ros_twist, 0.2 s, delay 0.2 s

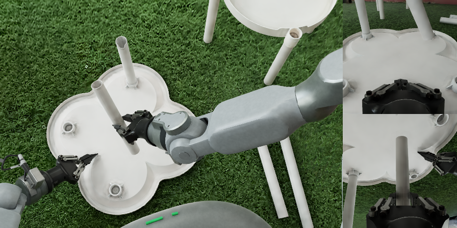R 467 59 194, 49 48 -72, -57 81 15, 28. L 441 158 22, 34 -78 -53, -92 -40 -1, 0. Camera 119 8 1248, 30 -8 -95, -26 -96 0

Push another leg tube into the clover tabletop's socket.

right_twist: {linear: {x: 0.031, y: 0.081, z: 0.000}, angular: {x: 0.10, y: -0.21, z: 0.10}}
right_gripper: {position: 0.000}
left_twist: {linear: {x: 0.000, y: 0.000, z: 0.000}, angular: {x: 0.00, y: 0.00, z: 0.00}}
left_gripper: {position: 0.000}
